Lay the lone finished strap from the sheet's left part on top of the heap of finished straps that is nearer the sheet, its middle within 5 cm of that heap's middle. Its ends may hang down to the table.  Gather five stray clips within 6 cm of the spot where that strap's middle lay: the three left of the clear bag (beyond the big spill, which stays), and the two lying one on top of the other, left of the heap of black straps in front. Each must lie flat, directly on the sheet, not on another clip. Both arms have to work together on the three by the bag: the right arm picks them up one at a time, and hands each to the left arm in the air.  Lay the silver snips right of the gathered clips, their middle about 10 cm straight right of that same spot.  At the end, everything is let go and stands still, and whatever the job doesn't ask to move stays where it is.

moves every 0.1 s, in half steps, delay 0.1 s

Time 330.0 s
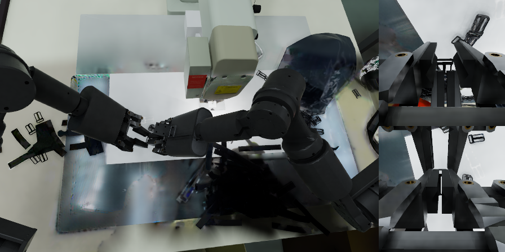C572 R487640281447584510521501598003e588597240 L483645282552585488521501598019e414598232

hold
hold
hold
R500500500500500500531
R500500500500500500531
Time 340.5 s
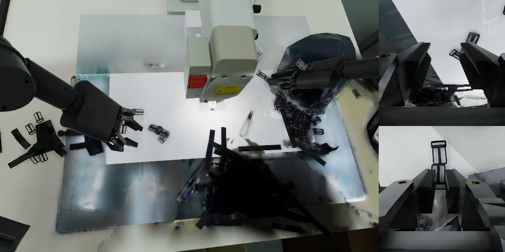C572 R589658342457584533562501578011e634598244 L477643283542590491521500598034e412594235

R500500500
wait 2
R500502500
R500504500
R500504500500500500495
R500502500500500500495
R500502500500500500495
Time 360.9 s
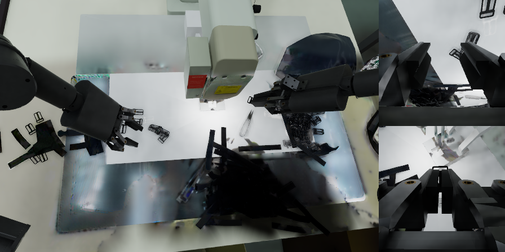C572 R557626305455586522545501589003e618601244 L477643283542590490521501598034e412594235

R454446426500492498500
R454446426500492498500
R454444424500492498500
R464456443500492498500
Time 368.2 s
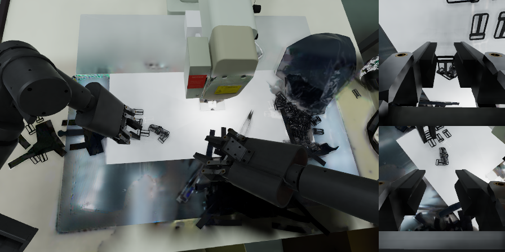C572 R519616271451580534556500583035e610598245 L473655290531595497508501600019e415595235

L489510507
hold
hold
hold
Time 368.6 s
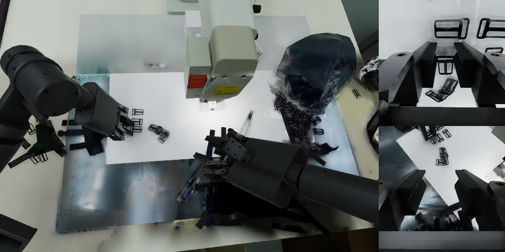C572 R519616271451580533556500583035e610598245 L469658293526596499503500600019e414595235

L500500500500500500514
L500500500500500500510
L500500500500500500507
hold
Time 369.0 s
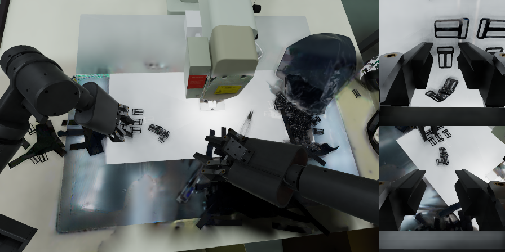C572 R519616271451580533556500583035e610598245 L469658293526596499503500600029e414595235

hold
hold
L492490501
L486480501500500502500
L456464505499500508500
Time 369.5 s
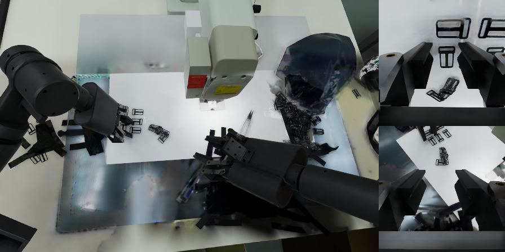C572 R519616271451580533556500583035e610598245 L468658292526596498504501600029e414594235

L429450511501500512500
L415444514501500512500
L413446511501500512500
L411446511501500514506
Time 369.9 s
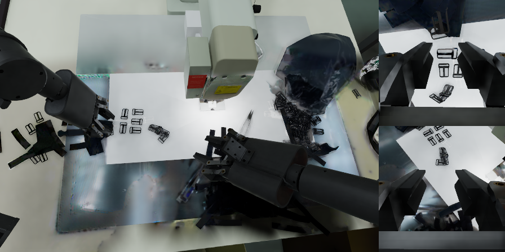C572 R519616271451580533556500583035e610598245 L454648294518598498504501600029e408589238

L411446511501500514506
L431458511501498510506
L451470506501498508500
L476486502
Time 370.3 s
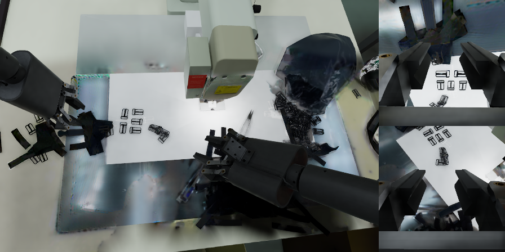C572 R519616271451580533556500583035e610598245 L438638296510599499503500600034e402582240

L492496501
hold
hold
R500506500498502498500e498500500
R506522500496510496500e492506495
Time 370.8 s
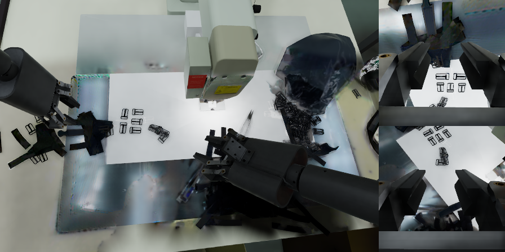C572 R519617271451580533557501582035e610598245 L436637296509600499503500600034e401581240

R514542503494522494500e487512487
R520556504495534492500e481516483
R526564500495542490500e476520478
R530566498497546490500e472522474
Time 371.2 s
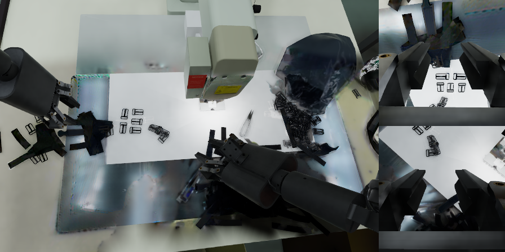C572 R522626272462584539572501569035e607600242 L436637296509600499503500600034e401581240

R534562499501550492500e470522472
R536552497506552494500e470522470
R536538497510552497500e468520469
R532526496514548501500e470518470
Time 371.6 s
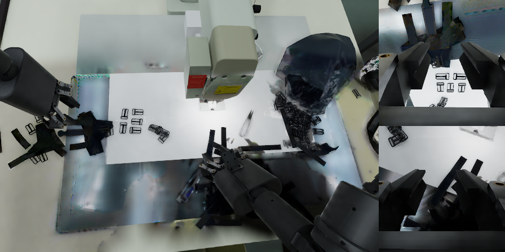C572 R530638272484585551593496536035e601605237 L436637296509600499503500600034e401581240

R529514494518544503500e474516472
R525504494518540505500e476514474
R518496495517532507500e480510478
R512494497513522507500e487508483
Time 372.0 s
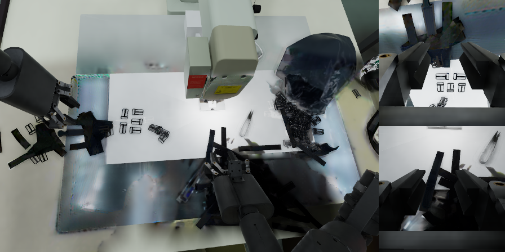C572 R536641271500577563600497504035e595608231 L436637296509600499503500600034e401581240

R506496496508512505500e493506489
R502498498504504502500e496502496
hold
hold
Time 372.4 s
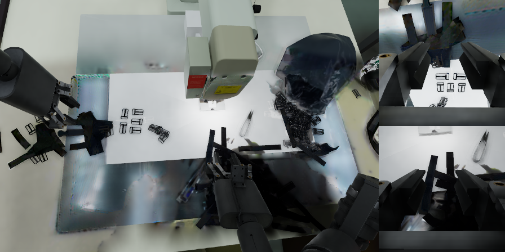C572 R537640270503574567600500496035e594609229 L436637296509600499503500600034e401581240

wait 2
R510508521500508500500e504500502
R542526573502528500500e515498509
R585546625504546498500e529498516
R619556646504554496500e537496519
